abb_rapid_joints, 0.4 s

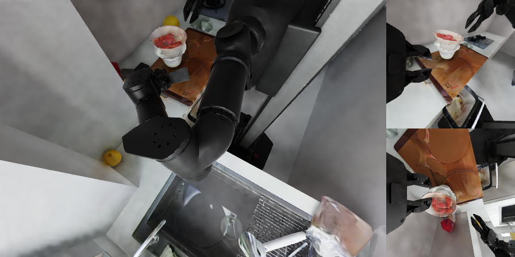R joints -27 -59 14 -125 7 -23 80, 395 -145 449, 24 55 -80, 34 72 60, 32. L joints 107 73 86 -138 -9 -17 -25, 314 193 376, 36 -65 -67, -54 43 -72, 29. Camera -100 578 948, 25 -34 -91, -85 -52 -4
T_ROB_R: MoveAbsJ [-26.8,-59.4,14.1,-124.9,7.1,-22.5,79.8], vmax, fine, tool0;
T_ROB_R: g_MoveTo 32.4;
T_ROB_L: MoveAbsJ [107.2,73.3,86.4,-138.4,-9.0,-17.4,-25.1], vmax, fine, tool0;
T_ROB_L: g_MoveTo 28.9;

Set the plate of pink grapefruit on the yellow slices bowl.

T_ROB_R: MoveAbsJ [-15.3,-66.2,1.1,-125.2,1.8,-28.0,77.9], vmax, fine, tool0;
T_ROB_R: g_MoveTo 50.1;
T_ROB_L: g_MoveTo 29.9;
